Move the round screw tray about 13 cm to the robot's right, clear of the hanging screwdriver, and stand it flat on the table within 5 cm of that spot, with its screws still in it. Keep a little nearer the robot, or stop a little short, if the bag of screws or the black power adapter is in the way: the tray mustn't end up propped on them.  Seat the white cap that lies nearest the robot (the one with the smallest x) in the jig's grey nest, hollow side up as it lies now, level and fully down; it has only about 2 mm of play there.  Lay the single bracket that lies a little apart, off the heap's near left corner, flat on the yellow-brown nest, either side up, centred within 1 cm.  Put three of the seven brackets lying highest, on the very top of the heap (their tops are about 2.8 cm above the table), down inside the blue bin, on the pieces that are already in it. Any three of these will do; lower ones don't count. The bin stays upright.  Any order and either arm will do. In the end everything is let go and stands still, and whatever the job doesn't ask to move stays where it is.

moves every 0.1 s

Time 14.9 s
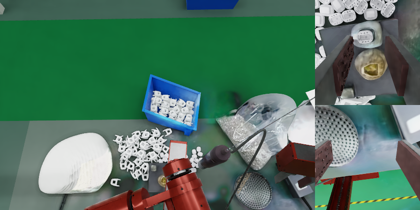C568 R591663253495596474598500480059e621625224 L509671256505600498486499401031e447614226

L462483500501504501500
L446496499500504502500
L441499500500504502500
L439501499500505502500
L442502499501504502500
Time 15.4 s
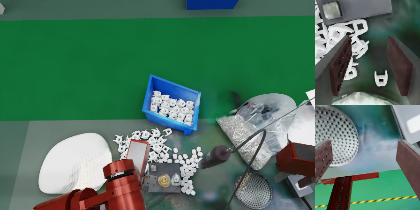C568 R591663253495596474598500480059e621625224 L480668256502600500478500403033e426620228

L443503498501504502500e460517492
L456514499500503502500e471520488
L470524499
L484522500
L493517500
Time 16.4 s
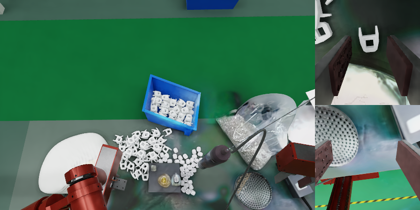C568 R591663253495596474598500480059e621625224 L462677256500600500474500403033e412629222

hold
L500504500500497500500
L501508500500493500500
L501512500500492500500
L501515500500494500500
L500513500500497500500
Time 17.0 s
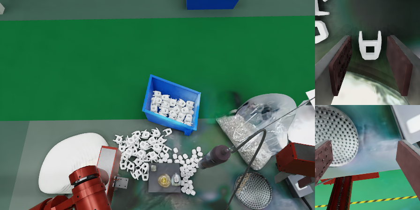C568 R591663253495596474598500480059e621625224 L462682256500600500484500401033e413632220

L500509500e505510493
L500504500500500500484e506508494
L501501499499500500484
L500500499500500500494
hold
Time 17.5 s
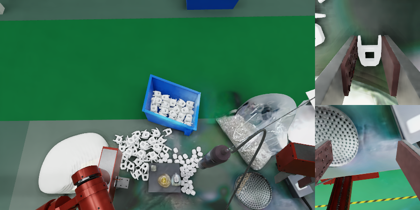C568 R591663253495596474598500480059e621625224 L463684256500600500484500401021e415634219

hold
hold
L500500500500500500506
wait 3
L501494500
L501487500
L511474501
L521464501
L537470501
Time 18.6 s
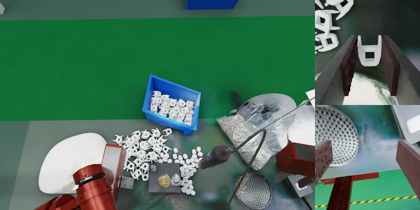C568 R591663253495596474598500480059e621625224 L469673255500600500484500401021e422629222

L551478501
L559487501
L559495502
L551500501
L545503501
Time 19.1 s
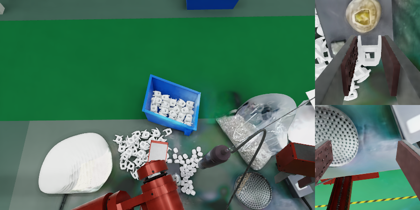C568 R591663253495596474598500480059e621625224 L497669256500600499484499401021e444620225

L526511500e513490501
L509519500e499500500
L500516500
L500510501
L500505500
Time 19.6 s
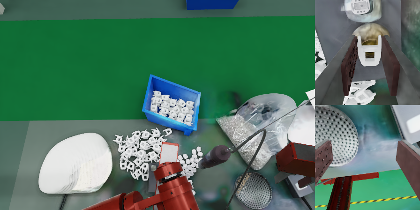C568 R591663253495596474598500480059e621625224 L502675256501600500484500401021e447618224

hold
hold
hold
L500500500500500500514
L500500500500500500510
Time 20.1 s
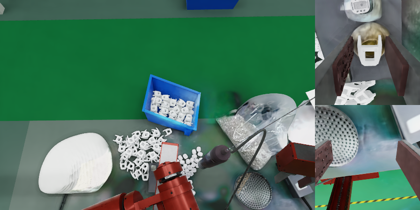C568 R591663253495596474598500480059e621625224 L502675256501600500484500401031e446618225

L500494500
L500488500
L496477509500489496540
L491469518501479493540
L482474533502474492540
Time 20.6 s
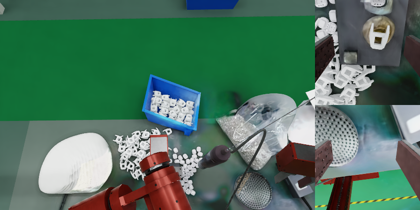C568 R591663253495596474598500480059e621625224 L499666261507600501505501400075e443616226

L476480544502470491526e470488514
L475483544502471491511e469487514
L477486540502475492500
L484490527501483495500
L490495516500491497500
